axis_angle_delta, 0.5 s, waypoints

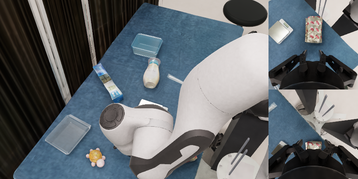R 205 54 91, 0 0 -100, -71 70 0, 85. L 367 216 87, -20 -21 -96, -71 70 -1, 45. Camera 244 584 942, 25 -57 -78, -92 -40 0

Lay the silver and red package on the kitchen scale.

right position: 0.3 0.5 -3.5; rotation: -0.02 0.62 -0.79 0.2; gripper: 4.5
left position: -1.0 -1.0 -3.4; rotation: 0.18 0.21 0.96 0.7; gripper: 4.4
